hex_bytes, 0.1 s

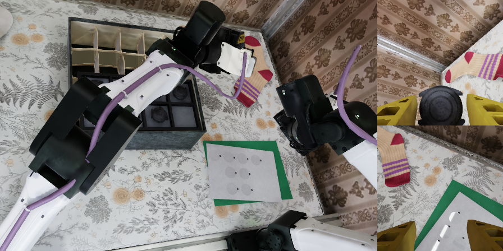R 476 507 333, 47 73 50, 67 7 -74, 44. L 321 483 499, 86 22 46, 12 80 -59, 40. Camera 723, 33 82 46, 93 -38 0

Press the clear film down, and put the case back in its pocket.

7B481786D7A88028688547CE86F7CC7AC7A474FB80
